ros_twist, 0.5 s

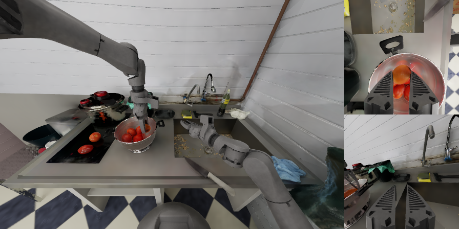R 560 -63 126, 86 44 -25, 38 -89 -25, 34. L 505 186 123, 1 1 -100, -100 1 -1, 61. Base. Camera 48 25 514, 84 -1 -54, 0 -100 1

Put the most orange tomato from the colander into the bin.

right_twist: {linear: {x: 0.000, y: 0.000, z: 0.000}, angular: {x: 0.00, y: 0.00, z: 0.00}}
right_gripper: {position: 0.036}
left_twist: {linear: {x: 0.003, y: -0.002, z: 0.095}, angular: {x: 0.04, y: -0.05, z: 0.00}}
left_gripper: {position: 0.058}
cmd_vel: {linear: {x: 0.000, y: 0.000}, angular: {z: 0.000}}
